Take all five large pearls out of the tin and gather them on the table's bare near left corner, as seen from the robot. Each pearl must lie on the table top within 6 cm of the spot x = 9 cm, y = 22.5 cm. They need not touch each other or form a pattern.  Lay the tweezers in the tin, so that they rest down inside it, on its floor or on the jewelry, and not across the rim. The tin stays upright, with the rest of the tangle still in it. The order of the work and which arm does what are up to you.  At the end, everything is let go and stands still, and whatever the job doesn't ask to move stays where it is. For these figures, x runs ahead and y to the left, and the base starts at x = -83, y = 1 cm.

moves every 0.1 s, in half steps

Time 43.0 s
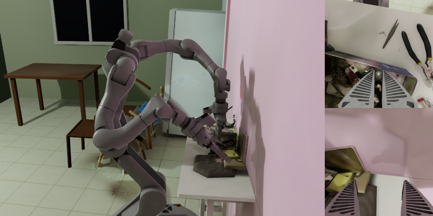C520 R577673564578563503503502400119e445652556 L582704656500600500498500600018e539566706 E500530

L500460502
L500432502
L498416506
L494424544
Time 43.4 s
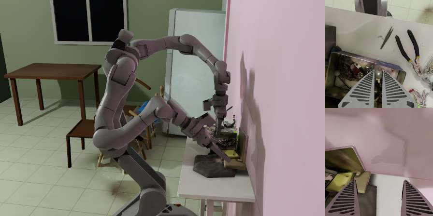C520 R577673564578563503503502400119e445652556 L582692658500600500498500600018e537560711 E500530

L488440580
L481466606500502500500
L481484610
L479492608
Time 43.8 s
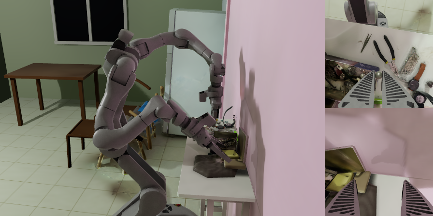C520 R577673564578563503503502400119e445652556 L578686679500600501500499600018e531554727 E500530

L479492608
L477494608
L477494608498502500500
L477494608
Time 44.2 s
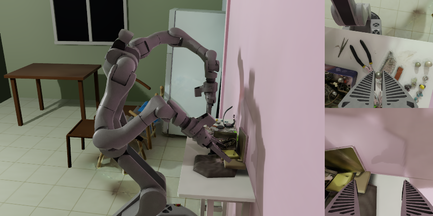C520 R577673564578563503503502400119e445652556 L573686701500600501501499600018e522553742 E500530

L477494608
L475496606
L477496608
L477500604498500500500
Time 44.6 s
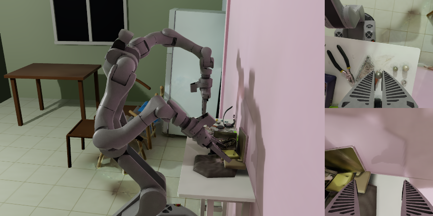C520 R577673564578563503503502400119e445652556 L569686724500600501502499600018e511555753 E500530

L477506602e450524546
L478514590e458526536
L472528582
L478536564
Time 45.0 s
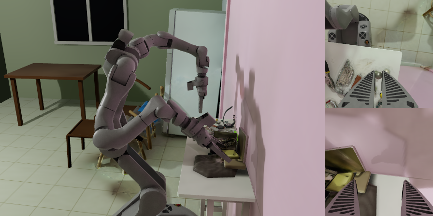C520 R577673564578563503503502400119e445652556 L566689742501600501502499600018e504560759 E500530

L482542552
L484548530
L488550516
L496544504e514504492
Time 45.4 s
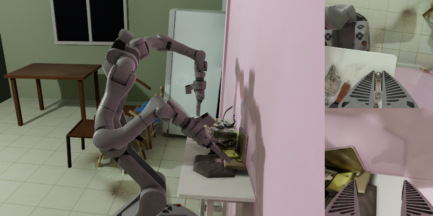C520 R577673564578563503503502400119e445652556 L563699748499600500501500600018e503564760 E500530

L500536498e518500490
L514516496
L510512498
L502510498
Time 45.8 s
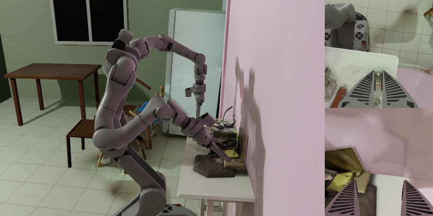C520 R577673564578563503503502400119e445652556 L564703748500600500501500600018e506564759 E500530

L500504498
L502500498500502500514
L502500498500502500512
L500500496500500500507
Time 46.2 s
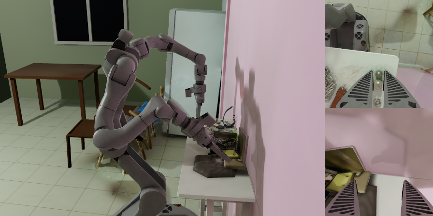C520 R577673564578563503503502400119e445652556 L564703749500600501502499600029e506564759 E500530

hold
L500500496
hold
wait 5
L500478500
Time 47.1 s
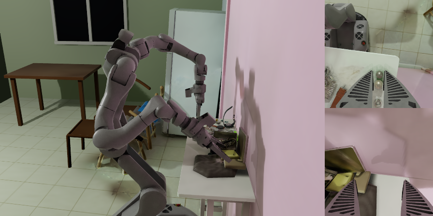C520 R577673564578563503503502400119e445652556 L564703748500600500502500600029e506564759 E500530

L500458500
L502434484
L506418468
L516430440502504498500
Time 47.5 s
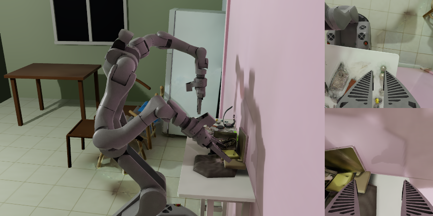C520 R577673564578563503503502400119e445652556 L565690743500600500501500600029e505559759 E500530

L524448418506506496500
L531472404508504496500e540464460
L533488400508504496500e552470450
L535494398508506496500
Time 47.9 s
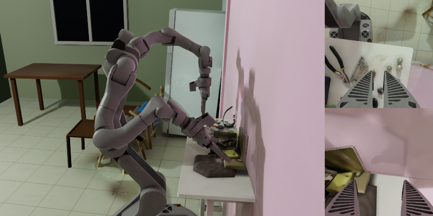C520 R577673564578563503503502400119e445652556 L569685726502600504503496600029e510553753 E500530

L529498396508506496500
L525504396508506496500
L525504396508506498500
L525504396510506498500
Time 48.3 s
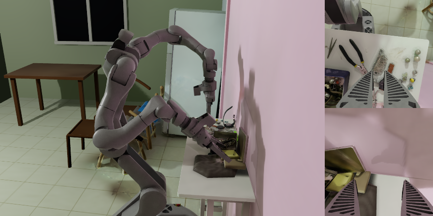C520 R577673564578563503503502400119e445652556 L576684703505599510506490599029e523550738 E500530

L525506396510506496500
L525506394508506498500
L525506396508506498500
L525506396508506498500
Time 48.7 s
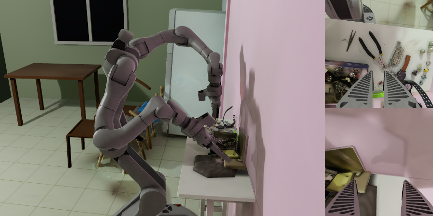C520 R577673564578563503503502400119e445652556 L581684682507599515509484598029e532550719 E500530

L523508394508504498500
L523512398508504498496e523512382
L521518404506504498500e515514382
L516522428
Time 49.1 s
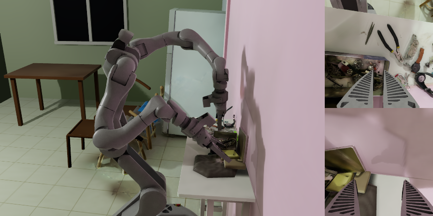C520 R577673564578563503503502400119e445652556 L586686663509598520510479597025e536553699 E500530

L508530450
L502522474
L498510488e498502482
L496504494e498496490
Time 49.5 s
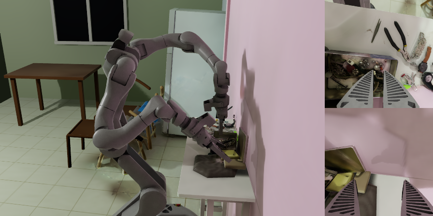C520 R577673564578563503503502400119e445652556 L587690659509598520510479597025e537556693 E500530

L502498496
L500500496
L500500496
hold
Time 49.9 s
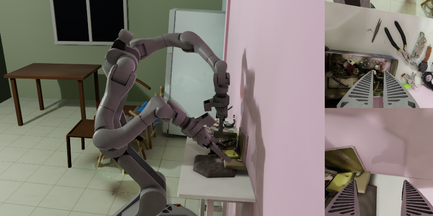C520 R577673564578563503503502400119e445652556 L587689659509598520510479597025e537556692 E500530

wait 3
L500520500
L498538498
L498548500
L500546502
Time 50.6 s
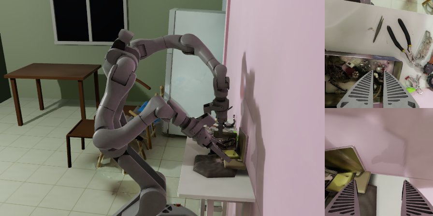C520 R577673564578563503503502400119e445652556 L587695658509598519511480597025e538559691 E500530

L502540504e502518482
L502534504e500514482
L504528500
L502528502
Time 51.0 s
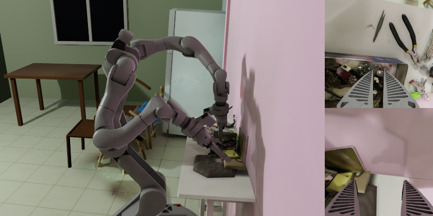C520 R577673564578563503503502400119e445652556 L587702659509598519511480597025e538562689 E500530

L502518504
L502508502
L504502502502500498495
L502502502502500498495
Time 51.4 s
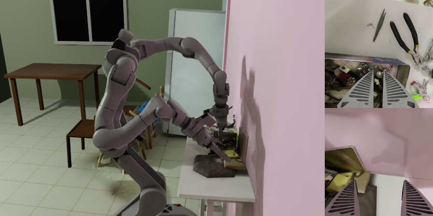C520 R577673564578563503503502400119e445652556 L587704659509598519511480597021e538564688 E500530

L502502502500500498492
L502500504500500500492
L504500502500500500493
L500500502500500500493
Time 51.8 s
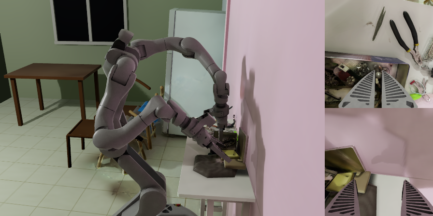C520 R577673564578563503503502400119e445652556 L588704659510598520510479597015e538564688 E500530

L496502500500502500495
L500500500500500500495
L504498500500500500506
hold
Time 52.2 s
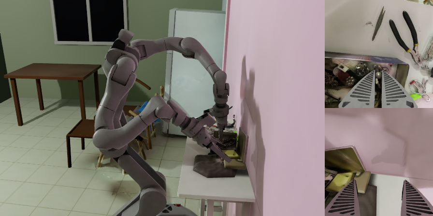C520 R577673564578563503503502400119e445652556 L588704660510598520511479597015e538563688 E500530

L496502498
L496502498
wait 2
L498480500
L500460500
L502432504
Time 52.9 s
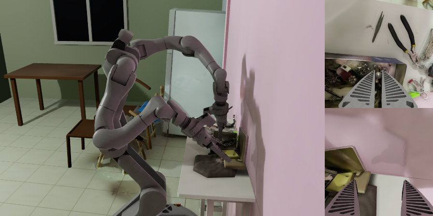C520 R577673564578563503503502400119e445652556 L587699659509598520512479597015e538560690 E500530

L502416510
L496422546498498500500
L488436580494496500500
L481464602492494502500
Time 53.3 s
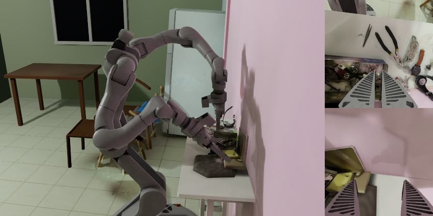C520 R577673564578563503503502400119e445652556 L583687670507598518511482598015e535549702 E500530

L483482608492494502500
L479492610490494502500
L477492608490494502500
L477492608490494502500
